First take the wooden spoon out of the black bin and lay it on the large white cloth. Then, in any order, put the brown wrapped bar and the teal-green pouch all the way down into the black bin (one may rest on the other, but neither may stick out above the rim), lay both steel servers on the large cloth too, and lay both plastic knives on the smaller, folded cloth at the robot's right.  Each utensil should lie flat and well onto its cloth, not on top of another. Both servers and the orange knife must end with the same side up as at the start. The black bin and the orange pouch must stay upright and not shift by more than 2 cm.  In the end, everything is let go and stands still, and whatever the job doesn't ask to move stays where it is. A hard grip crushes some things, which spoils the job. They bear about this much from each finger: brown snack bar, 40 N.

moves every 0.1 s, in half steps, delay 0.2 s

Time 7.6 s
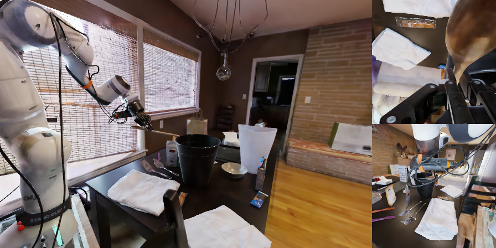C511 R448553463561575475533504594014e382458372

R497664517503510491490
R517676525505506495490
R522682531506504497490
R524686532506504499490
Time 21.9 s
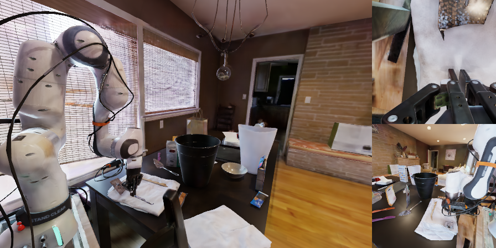C511 R433629430497600493540507591011e412465387

R501496494
R501496494
R501496494
R501496494
R501496494
R499498496
R499498496
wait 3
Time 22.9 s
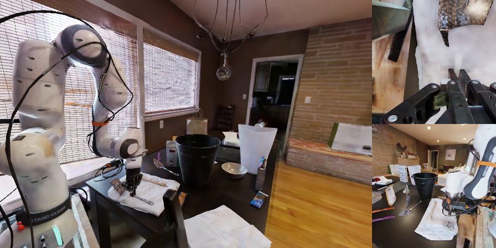C511 R433629429497600493540507591011e412464387

hold
hold
R500500502500500500525
R500500502500500500525
R500498502500500500525
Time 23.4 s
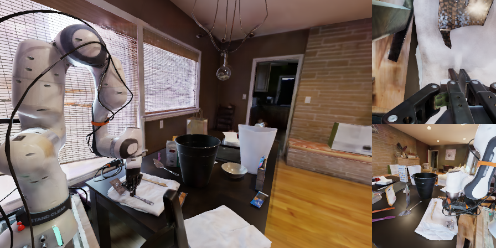C511 R433629429498600493540507591011e411464387

R500498502500500500522
R510460498500500500529
R517424495500500502520
R563398477502492500515
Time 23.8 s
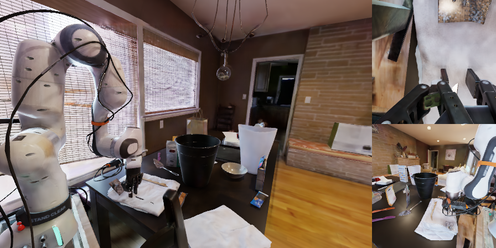C511 R433628429497600493541508591035e408463386

R606382455502484498510e362466445
R638402439505454493500
R649432437507428493500
R654470438508410497500
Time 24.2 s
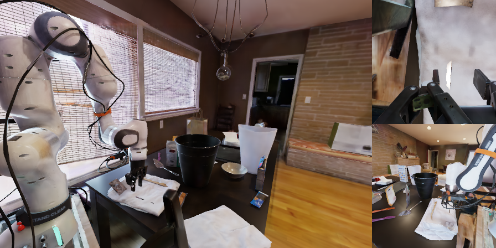C511 R441616428497600493537508592050e398460382

R656496442506400501500
R653520449506396501500
R649538458509394503500
R623550470510392500500
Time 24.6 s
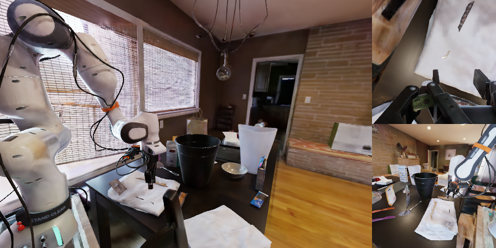C511 R463608418504600495496505600050e394459377

R600556480510392500500
R583558487510392500500
R574556491510392498500
R566554494512402498500
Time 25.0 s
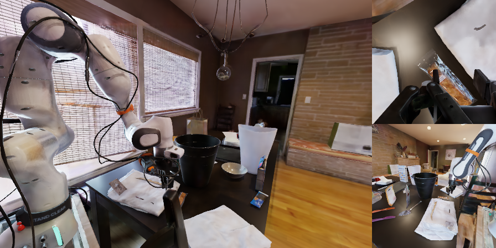C511 R479611411506600501446503584050e407461376

R560552497512412498500
R551546501512432498500
R541540505512450498500
R532530509510470500500
